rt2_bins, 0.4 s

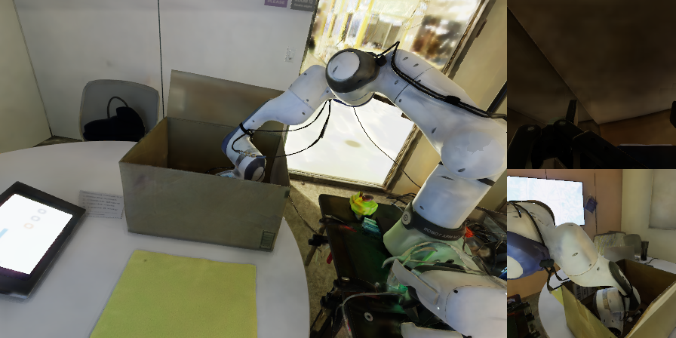R 698 -30 124, 70 71 -3, 17 -14 97, 86. Camera 467 527 628, 1 -86 -52, -98 -10 15

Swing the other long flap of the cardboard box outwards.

0 132 124 139 128 128 128 2
